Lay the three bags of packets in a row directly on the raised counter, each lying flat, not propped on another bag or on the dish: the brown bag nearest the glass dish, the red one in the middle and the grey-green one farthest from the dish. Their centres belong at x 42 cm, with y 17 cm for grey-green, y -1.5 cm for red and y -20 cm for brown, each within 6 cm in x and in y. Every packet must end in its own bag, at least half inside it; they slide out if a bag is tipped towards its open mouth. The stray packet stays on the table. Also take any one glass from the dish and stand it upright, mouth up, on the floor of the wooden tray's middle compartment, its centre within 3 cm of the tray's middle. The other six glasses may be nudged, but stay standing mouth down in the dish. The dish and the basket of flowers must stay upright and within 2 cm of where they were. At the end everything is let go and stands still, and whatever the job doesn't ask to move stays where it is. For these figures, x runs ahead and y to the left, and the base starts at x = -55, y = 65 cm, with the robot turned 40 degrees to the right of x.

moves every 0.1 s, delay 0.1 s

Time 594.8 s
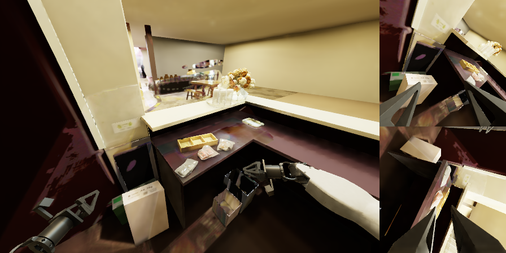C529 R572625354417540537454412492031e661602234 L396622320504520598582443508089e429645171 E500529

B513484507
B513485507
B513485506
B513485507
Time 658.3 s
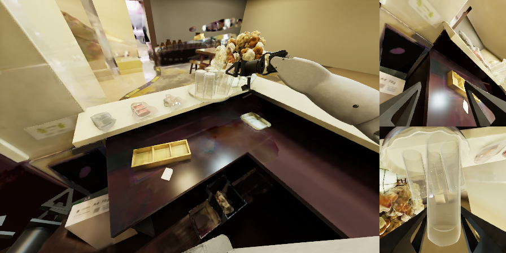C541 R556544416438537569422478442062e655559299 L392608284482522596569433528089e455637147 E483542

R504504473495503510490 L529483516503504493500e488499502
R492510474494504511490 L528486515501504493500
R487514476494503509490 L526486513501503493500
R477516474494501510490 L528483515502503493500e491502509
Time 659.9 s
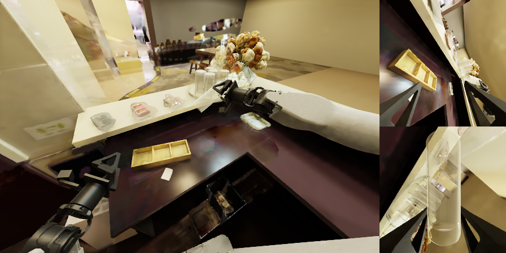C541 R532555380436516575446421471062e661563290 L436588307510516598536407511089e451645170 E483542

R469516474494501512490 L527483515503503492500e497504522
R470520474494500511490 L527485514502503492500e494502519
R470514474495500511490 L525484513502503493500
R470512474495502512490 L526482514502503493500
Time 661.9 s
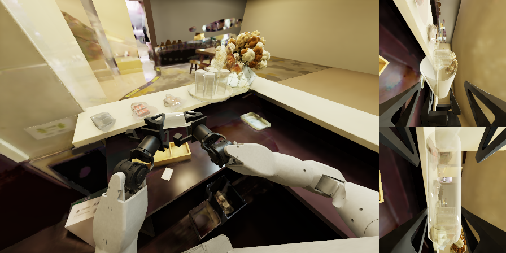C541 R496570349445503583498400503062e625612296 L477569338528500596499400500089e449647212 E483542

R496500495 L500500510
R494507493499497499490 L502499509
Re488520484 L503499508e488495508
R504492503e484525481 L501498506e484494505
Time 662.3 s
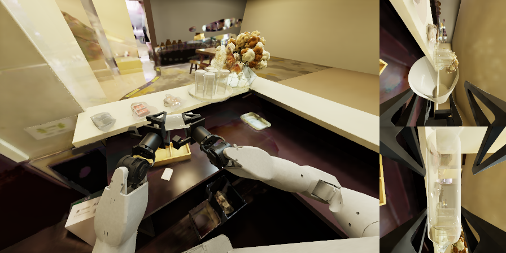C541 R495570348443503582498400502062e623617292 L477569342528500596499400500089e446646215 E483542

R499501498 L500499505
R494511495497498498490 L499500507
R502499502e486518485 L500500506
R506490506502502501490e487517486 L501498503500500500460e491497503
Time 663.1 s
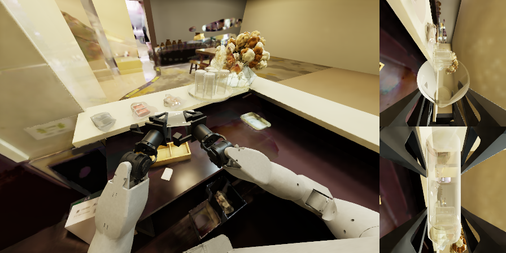C541 R496569348444501583500400501062e617625286 L478568344528499596499400500063e440644217 E483542

L500501501500500501460
hold
hold
hold
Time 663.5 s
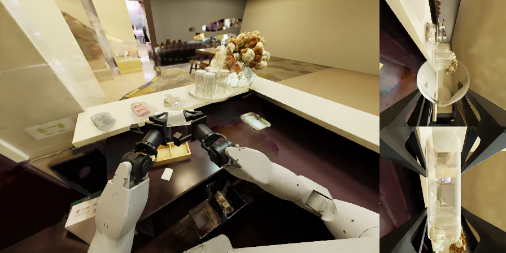C541 R496569348444501583500400501062e617625285 L478568344528499596498400500063e440644217 E483542

hold
R500500500500500500528
R499500500500500500528
R500500500500500500524
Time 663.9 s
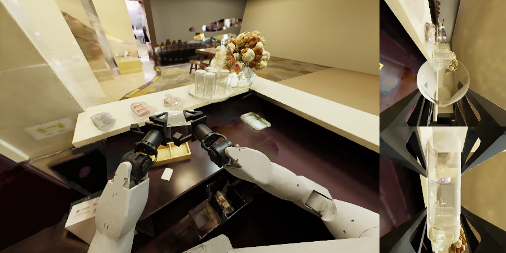C541 R495569348444501583499400501073e616626285 L478569345528500596501400500063e440644217 E483542

R501500501500501501505 L501495498
L500495498
L501496498
L501497498
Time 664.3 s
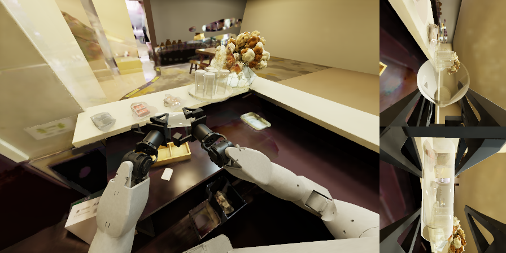C541 R495568348444500583499400500088e617626285 L478571345528501596501400501063e440644217 E483542

R505501494 L500497499
R509501488 L500498499
R516502478e510510476 L498499499500500501490
R522503474e514512468 L497501499500500504490e482494499
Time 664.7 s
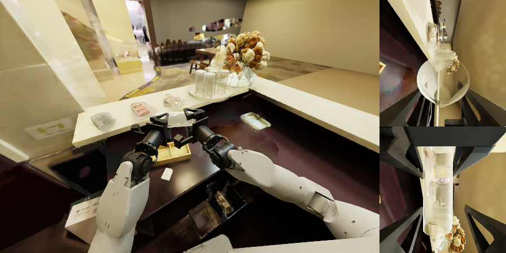C541 R497567345444499583500400499088e618626283 L478570345528501596500400501063e440644217 E483542

R520504474 L496503499499500504490e479493498
R524506481 L494505497499500509490
R533505492e531498468 L492505495499501513490
R532504499e525499469 L494504496500501512490
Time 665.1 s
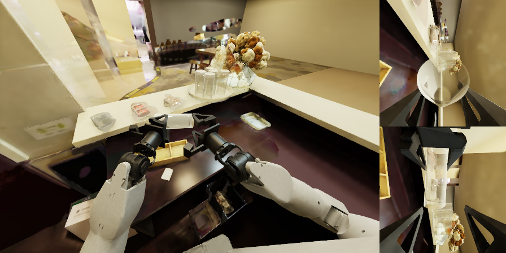C541 R507567337444499583501400499088e625628273 L477572344528504596508400502063e433641216 E483542

R528509502e525497470 L493504497500500511490
R530509506 L493505496499500512490e467484496
R536506512 L494506494499502513490e462480495
R521507506 L493503497500501510490
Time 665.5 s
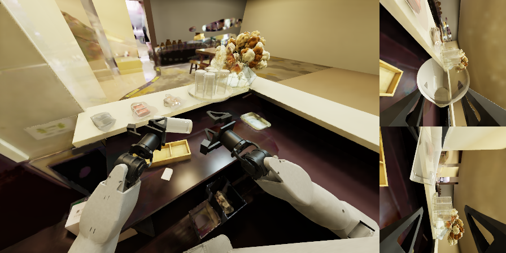C541 R520566340444498583502400499088e635626263 L475574342529510595524403503063e424637214 E483542

R519508505 L490503498500500510490
R526505508 L493505496499501511490
R533504512 L492506495499501513490e470480496
R524511508497500498500 L488507495499500516490e464475495
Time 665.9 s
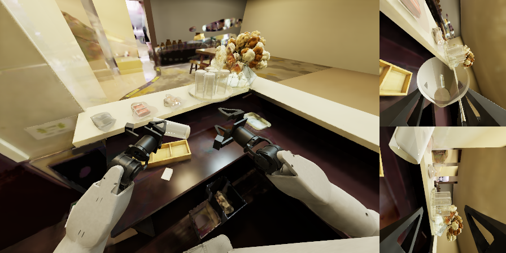C541 R531565343445497583502400498088e644622256 L473577340529515594537407504063e414632212 E483542

R517510506 L486507494499500519490
R510507504 L484507493499500520490
R504505502 L486508493499501520490
R500503500 L487509493499501520490e469471493
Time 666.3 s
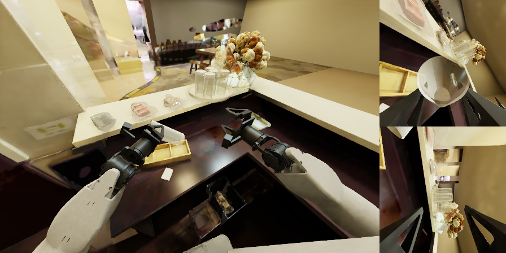C541 R537567345445500583501400500088e649619250 L468580337526524594559420504063e402623209 E483542

R500502500 L485509493499500520490e470470494
L482507494499500521490
L482506494500500520490
L486509497499501520490
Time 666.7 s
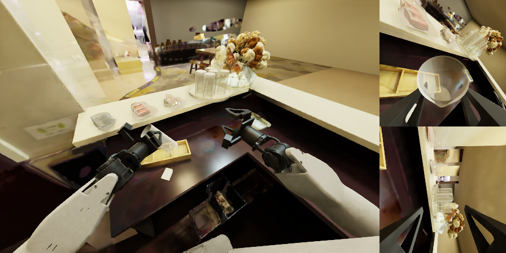C541 R537567345445500583500400500088e649619250 L464585334520532592579439504063e392613207 E483542

L487511500499500520490
L489512510499500520490
L491512518499500519490e497492519
L493513524499500519490
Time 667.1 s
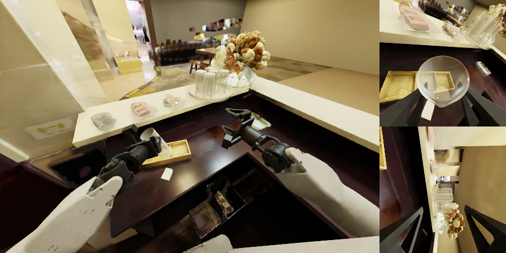C541 R537568345444500583500400500088e649619250 L462591334514539591593462502063e388608208 E483542

L493511527501499520490
L493509527501499518490
L497508523500500514490
L496505519501499511490
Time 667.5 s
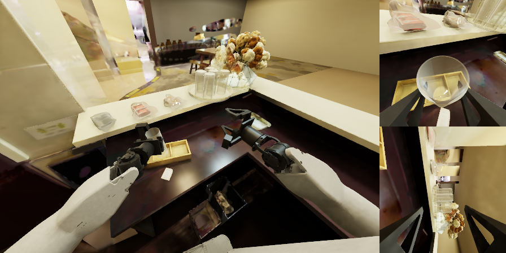C541 R537568345444500583500400500088e649619250 L460598343505544590599487501063e389608216 E483542

L495501516501498508490e510507513
L496500514501498505490e510509510
L497501513501498504490
L496502510501499503490
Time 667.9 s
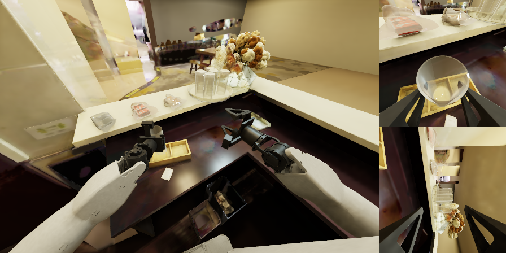C541 R537568345444500583500400500088e649619250 L460600348501544590600496500063e392610221 E483542

L495501509500499503490
L494498508501498503490
L495497509501498502490e506505505
L496498509501498502490e507506505
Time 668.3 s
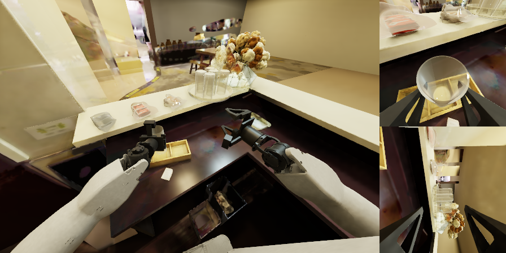C541 R537568345444500583500400500088e649619250 L460602351502545589600499499063e393610223 E483542

L496499508501498501490
L496500505
L495499503
L495498502501497501490
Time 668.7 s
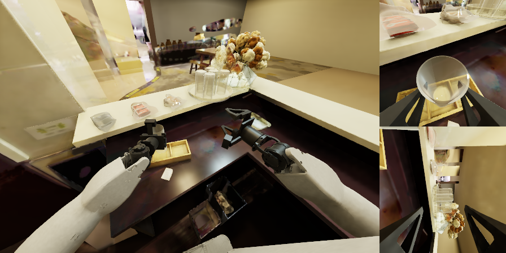C541 R537568345444500583500400500088e649619250 L460602352501545589600499499063e395611224 E483542

L495498502501497501490
L496498502
L497498502
L497498501
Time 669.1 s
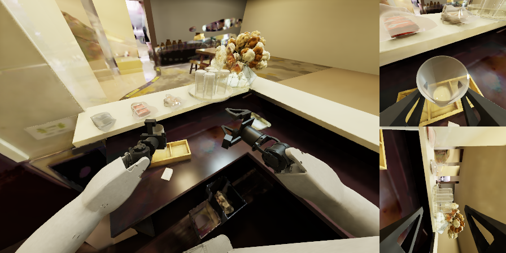C541 R537568345444500583500400500088e649619250 L460602353500544590600499500063e395612224 E483542

L498499501
hold
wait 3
L500506500
L500513500
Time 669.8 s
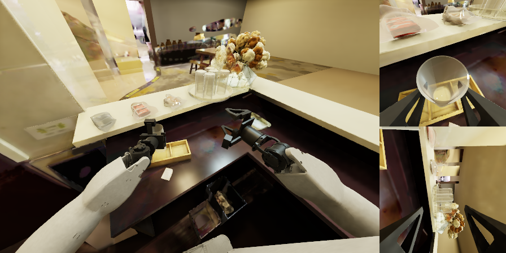C541 R537568345444500583500400500088e649619250 L459602353499544590600499501063e395612224 E483542

L500525499
L501531498
L500524498e507511489
L498518499e508512490
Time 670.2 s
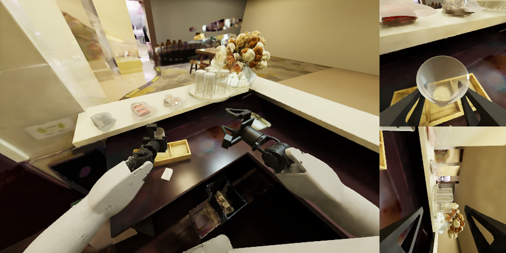C541 R537568345444500583500400500088e649619250 L460609353499543590600499501063e396614222 E483542

L499515499
L503516498
L503514498
L501511499e507509494
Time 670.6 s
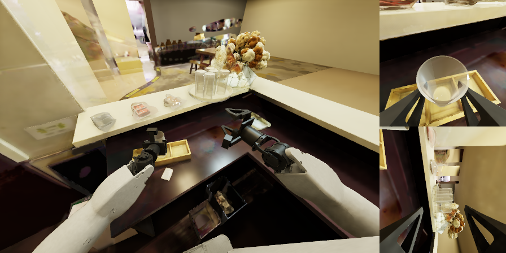C541 R537568345444500583500400500088e649619250 L459615353499544590600499502063e398617219 E483542

L501509500e508510494
L502510499
L505511498
L502508499
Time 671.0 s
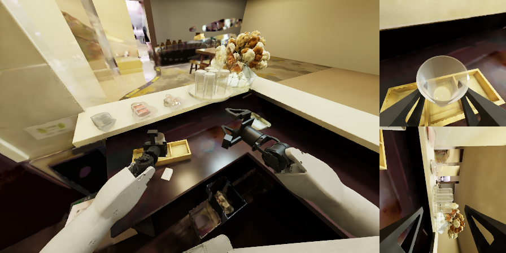C541 R537568345444500583500400500088e649619250 L459618353498544590600499502063e400619217 E483542

L501506499
L501506499500501500528e506507495
L502506498499501500528e506507496
L502505498499500500524
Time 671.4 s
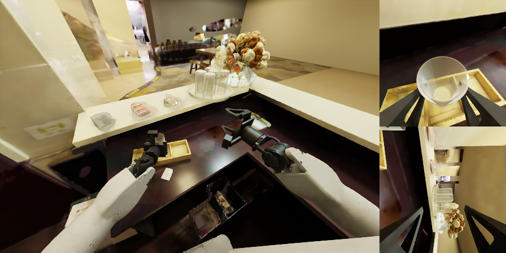C541 R537568345444500583500400500088e649619250 L458617354498541591600500502074e401620217 E483542

L506510496497501500506
L505508496
L504507497
L503506498
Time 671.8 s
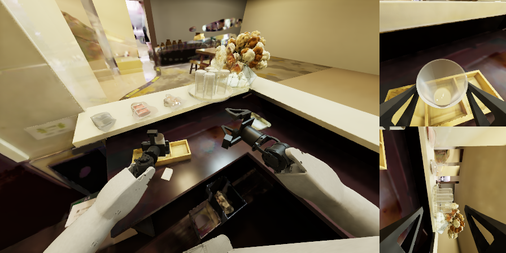C541 R537568345444500583500400500088e649619250 L458617354498541591600500502088e401621217 E483542

L501504499
L500502499
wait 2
L500497493
L500494486
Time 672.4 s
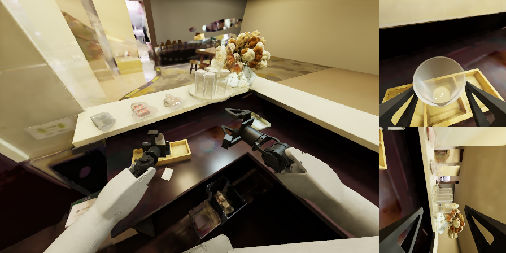C541 R537568345444500583500400500088e649619250 L459618353499542591600500502088e401621216 E483542

L501489475
L497486468
L498491477e499503479
L499492476e501505478
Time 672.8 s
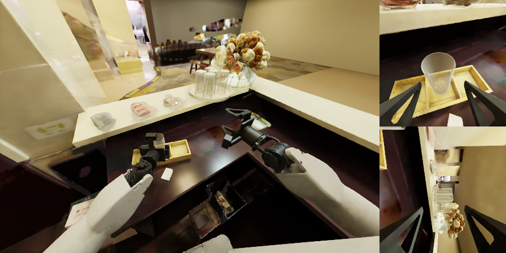C541 R537568345444500583500400500088e649619250 L460613344499542591600500501088e399620211 E483542

L501492470
L504492470
L500492473
L497491477e498500480
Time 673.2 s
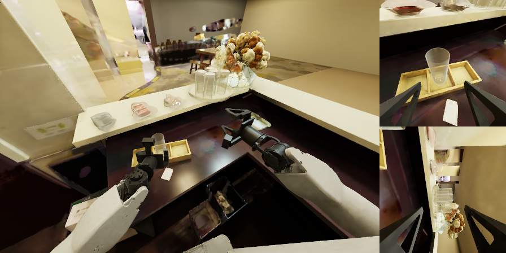C541 R537568345444500583500400500088e649619250 L461610334500543590600499501088e399620203 E483542

L497493479e500501481
L501497481
L502499485
L499498491
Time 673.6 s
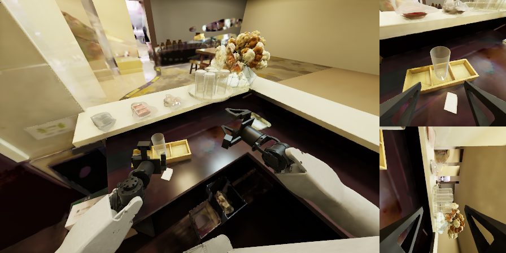C541 R537568345444500583500400500088e649619250 L460607327499543590600499501088e398620197 E483542

L498497493
L499497493e503503492
L499497492e504504491
L500498492
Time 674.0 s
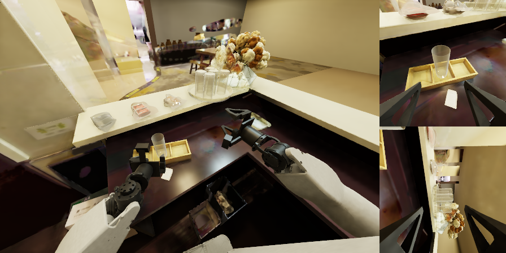C541 R537568345444500583500400500088e649619250 L460606324499543590600500501088e397620195 E483542

L501498493
L500497493
L499498496
L499499498
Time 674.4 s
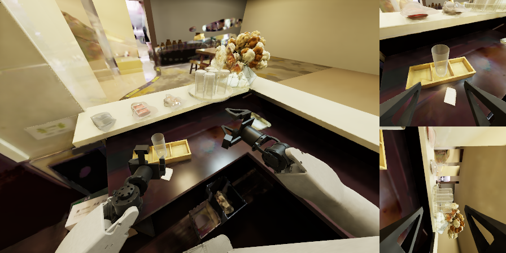C541 R537568345444500583500400500088e649619250 L460605321499543590600499501088e398620193 E483542

hold
hold
hold
hold
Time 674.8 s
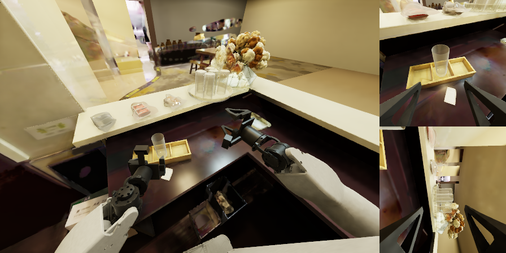C541 R537568345444500583500400500088e649619250 L460605321499543590600500501088e398620193 E483542

hold
hold
hold
hold
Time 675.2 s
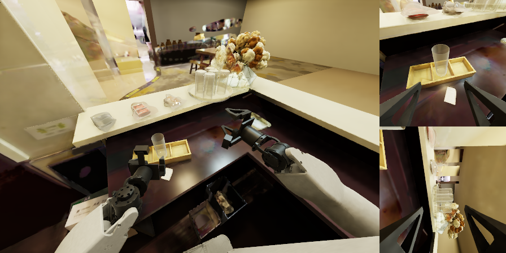C541 R537568345444500583500400500088e649619250 L460605321499543590600500501088e398620192 E483542

hold
hold
hold
hold
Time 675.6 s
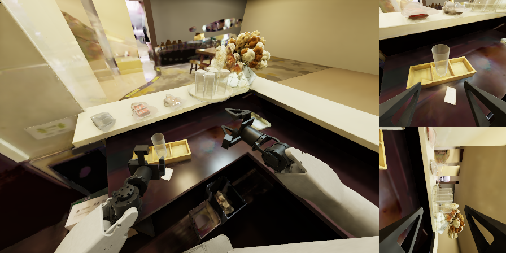C541 R537568345444500583500400500088e649619250 L460605321499543590600500501088e398620192 E483542

done
